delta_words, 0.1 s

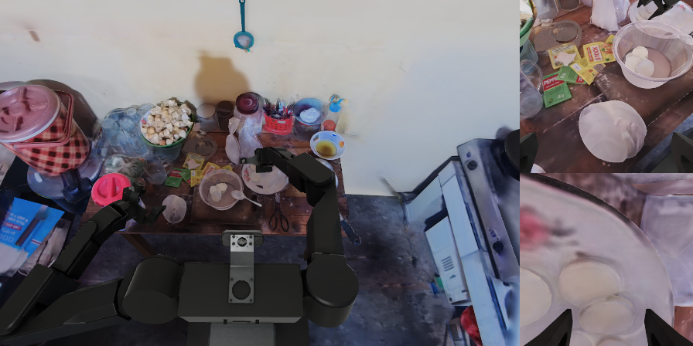R 20 1186 756, -17 90 40, -8 -42 90, 54. L -359 991 474, 49 57 66, 80 0 -60, 99. Camera 1219, 1 86 51, 100 -1 0

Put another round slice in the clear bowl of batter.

R right 3 down 3 away 2 tipaway 0 open 1 L right 0
